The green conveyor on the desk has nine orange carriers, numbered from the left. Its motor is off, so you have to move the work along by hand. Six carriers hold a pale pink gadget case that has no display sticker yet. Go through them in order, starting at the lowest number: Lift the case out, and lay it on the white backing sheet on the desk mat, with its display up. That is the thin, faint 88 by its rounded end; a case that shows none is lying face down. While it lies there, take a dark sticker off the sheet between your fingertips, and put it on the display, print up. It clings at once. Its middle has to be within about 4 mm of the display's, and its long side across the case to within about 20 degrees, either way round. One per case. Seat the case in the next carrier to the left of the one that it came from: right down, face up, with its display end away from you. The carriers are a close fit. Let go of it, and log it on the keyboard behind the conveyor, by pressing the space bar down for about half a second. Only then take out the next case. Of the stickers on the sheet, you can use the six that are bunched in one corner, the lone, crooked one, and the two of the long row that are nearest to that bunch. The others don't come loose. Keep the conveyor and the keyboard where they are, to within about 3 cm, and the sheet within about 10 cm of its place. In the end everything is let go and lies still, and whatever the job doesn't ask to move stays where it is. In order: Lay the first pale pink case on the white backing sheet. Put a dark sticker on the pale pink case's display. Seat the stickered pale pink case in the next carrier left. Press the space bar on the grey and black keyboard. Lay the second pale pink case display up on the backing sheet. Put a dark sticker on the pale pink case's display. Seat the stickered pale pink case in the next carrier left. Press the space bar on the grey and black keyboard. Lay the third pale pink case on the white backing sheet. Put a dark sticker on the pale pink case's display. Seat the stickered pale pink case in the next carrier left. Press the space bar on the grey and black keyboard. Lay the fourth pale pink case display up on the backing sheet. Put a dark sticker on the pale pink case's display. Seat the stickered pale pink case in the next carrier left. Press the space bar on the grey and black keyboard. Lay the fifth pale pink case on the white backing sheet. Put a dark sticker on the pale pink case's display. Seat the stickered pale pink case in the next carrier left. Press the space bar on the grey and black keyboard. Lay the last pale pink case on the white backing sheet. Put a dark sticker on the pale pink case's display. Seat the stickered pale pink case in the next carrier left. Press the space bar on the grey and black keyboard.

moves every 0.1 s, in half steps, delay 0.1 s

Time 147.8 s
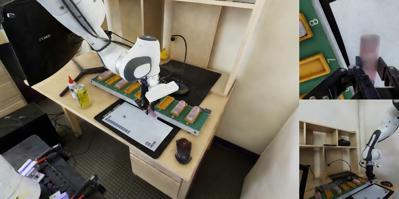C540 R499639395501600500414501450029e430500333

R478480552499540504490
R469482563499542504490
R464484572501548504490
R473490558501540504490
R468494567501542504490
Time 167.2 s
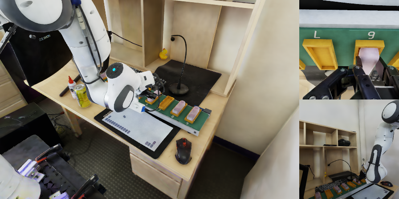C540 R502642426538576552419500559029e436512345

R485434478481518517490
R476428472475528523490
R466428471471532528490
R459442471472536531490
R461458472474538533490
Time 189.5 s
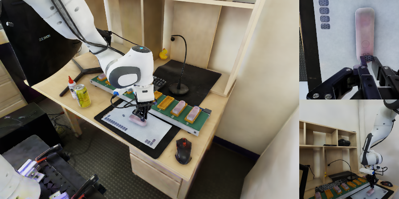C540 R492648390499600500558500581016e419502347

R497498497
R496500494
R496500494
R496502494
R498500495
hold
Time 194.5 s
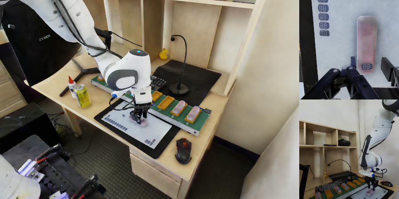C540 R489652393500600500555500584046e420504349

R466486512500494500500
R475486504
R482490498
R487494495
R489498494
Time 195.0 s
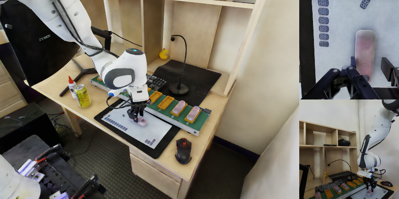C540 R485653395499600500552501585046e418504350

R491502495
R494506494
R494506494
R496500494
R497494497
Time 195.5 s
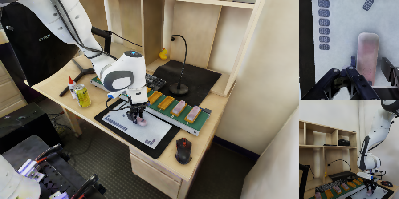C540 R484656395500600499552501585046e419505351

R497488497
R499486497
R499486497
R499486497
R497486497
R496486499
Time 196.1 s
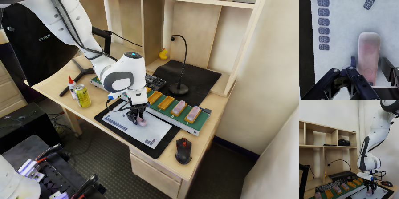C540 R485656395500600499552501585046e419506351

R494486498
R494490498
R493494495
R495498496
hold
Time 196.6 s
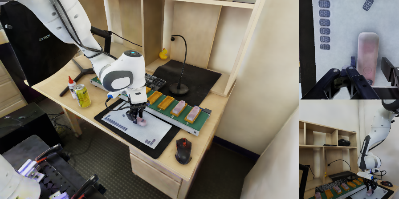C540 R484654395500600500553500585046e418505350

hold
hold
hold
hold
R502502501500498500460
R502502501500498500460
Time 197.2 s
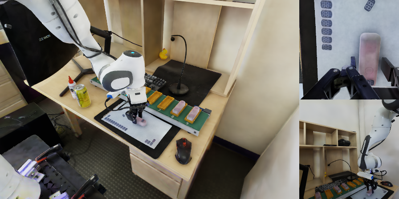C540 R484654395500600500553500585043e418504350

R502502501500498500460
R502502501500498500467
R502502501500498500470
R502502501500500500470
R502502501500500500470
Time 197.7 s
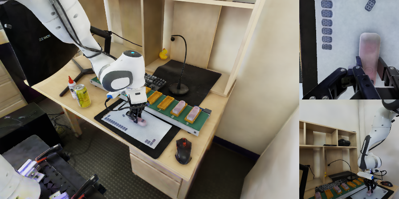C540 R484654395500600500552500585029e418504350

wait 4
R502486505500494500490
R503470510500488500490
R503456522500474500490
R504444531498460499490
R501436539497452501490
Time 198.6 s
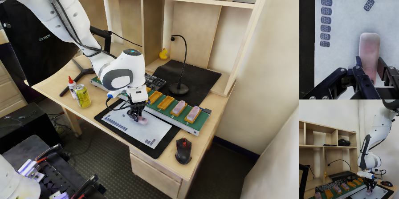C540 R485651397501600501543499590029e418503349

R499434540497448501490
R498438542497446503490
R497442539497444503490
R499448540495444502490
R503452541495444502490
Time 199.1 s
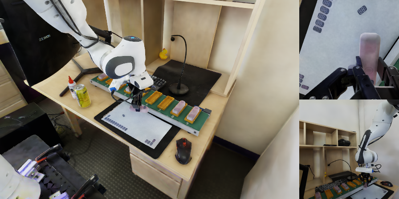C540 R485642406501600502510498599029e417501346

R504458544495444502490
R504464548495444502490
R504470550496444501490
R505476553494444500490
R506484555494444500490
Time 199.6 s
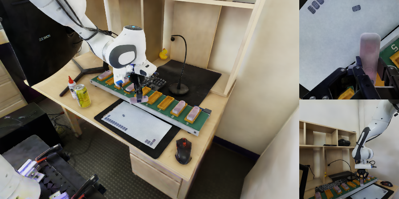C540 R485635415501600503475497597029e418501346

R509490558494444500490
R513496560492446499490
R515498560492446499490
R514498562492444499490
R514498564492444499490
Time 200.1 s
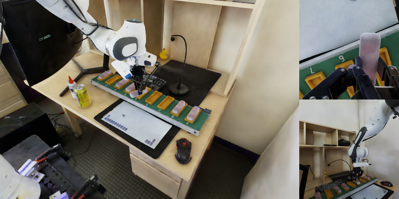C540 R485633427500600503443497582029e420504349

R515500565492444499490
R517502567492446499490
R523520561492458499490
R528532552494472500490
R527534537492484499490
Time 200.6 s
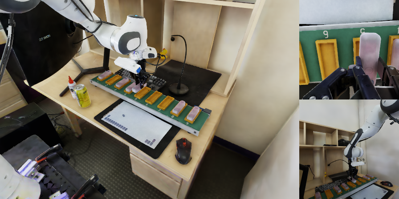C540 R486633438499600503422498562029e423510353

R524538523492490499490
R519534517492494497490
R514524513494496498490
R509522510494496498490
R508520507494498498490
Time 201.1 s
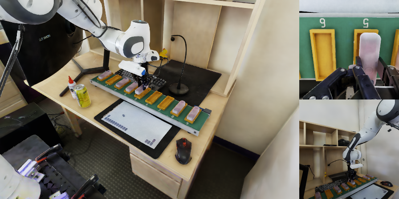C540 R489639441499600502420498559029e426515357

R509516505
R507518505
R508518503
R506520502
R505520504
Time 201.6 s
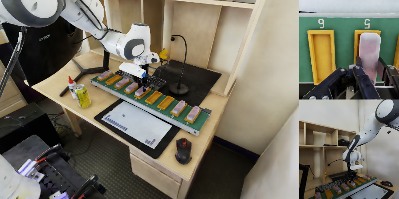C540 R489642440499600501420498559029e426517358

R506516506
R507514505
R505512504
R505510504
R505510504
R506510502
R506510502
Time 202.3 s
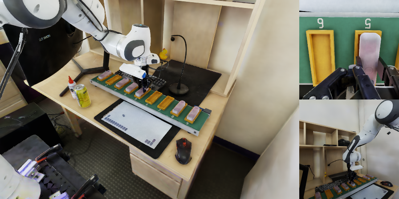C540 R489643441499600501419499559029e427518359

R504506501
R502504501
hold
hold
R500498500500502500516
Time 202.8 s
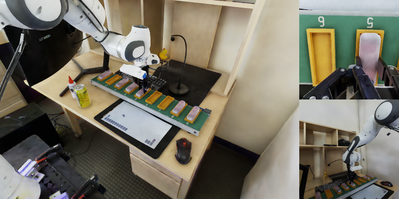C540 R489644441500600500419500558029e427519359

R500494500500500500516
R500494500500500500516
R500492500500500500510
R499470502
R499450502503500499500
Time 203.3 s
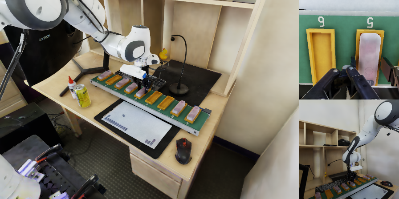C540 R490644441500600500419500559045e427518359

R495434507506502494500
R489422507511502493500
R474436525514502490500
R461454537515502488500
R449476550517502487500
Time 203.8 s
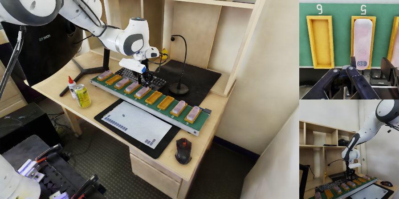C540 R490635448505600507419500559045e424516358

R443488559517502487500
R447494560517502487500
R451494561517502487500
R458496566518502485500
R461498569518504485500
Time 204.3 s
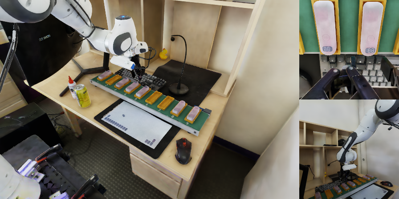C540 R479634463513597518420499560045e419516361

R473498546513502488500
R477498549513502488500
R478496558515504486500
R478494562515504486500
R478504569515504486500
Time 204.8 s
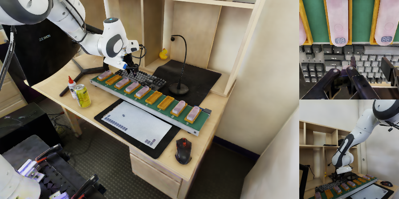C540 R472635475520594527421499561045e414519366

R479512571513502486500
R495534557510502489500
R510554544508502490500
R522560529505502493500
R529558521504502495500
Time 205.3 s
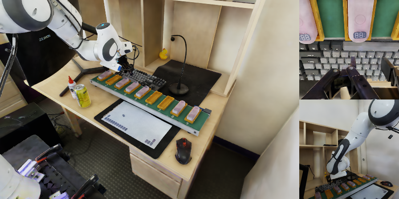C540 R467643484524592532421500561045e410526371

R524544515
R521532514
R518520510
R516512508
R515508505
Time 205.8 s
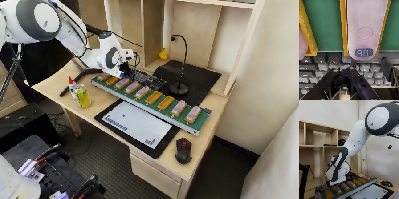C540 R468651485526591532421500561045e411533374

R514510503
R513510500
R513510500
R513510498
R513510498
R511506498
R511500498
R508470494
R506442489
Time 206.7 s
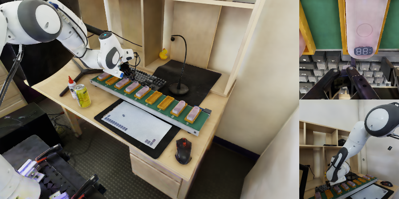C540 R469651486526591533421500561045e411533374

R500414481
R493390472
R491410465
R489440458
R492468457493500502500
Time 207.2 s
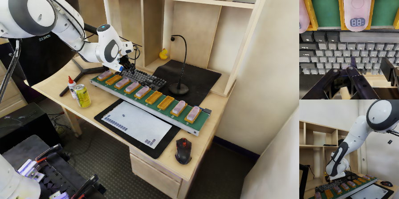C540 R469638488526589536421499561045e410528372

R495486460493500502500
R498492463494500500500
R499490468494500500500
R497486471
R497488480
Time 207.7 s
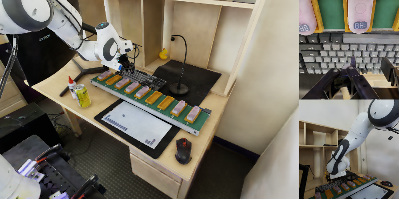C540 R468637485527590534421500562045e409525371

R496492488
R498498495
hold
R501504503
R503504503
